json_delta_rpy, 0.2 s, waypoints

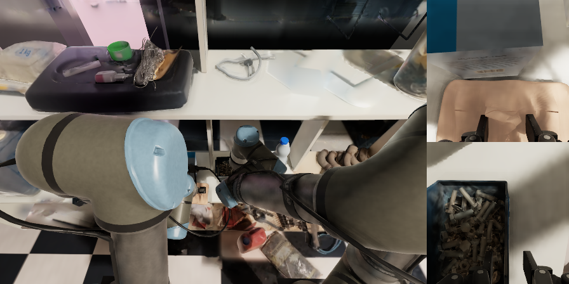R 463 -93 90, 7 0 -100, -99 -7 -7, 36. L 407 107 26, 34 0 -94, 1 -100 0, 42. Camera 58 3 868, 60 1 -80, 1 -100 0

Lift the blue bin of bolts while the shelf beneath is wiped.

{"right": {"position": {"x": 1.3, "y": -1.2, "z": -22.5}, "rotation": {"roll": 0.2, "pitch": 0.0, "yaw": -1.0}, "grip": 0.34}, "left": {"position": {"x": 0.1, "y": 0.0, "z": 0.7}, "rotation": {"roll": 0.1, "pitch": 0.5, "yaw": -0.4}, "grip": 0.01}}
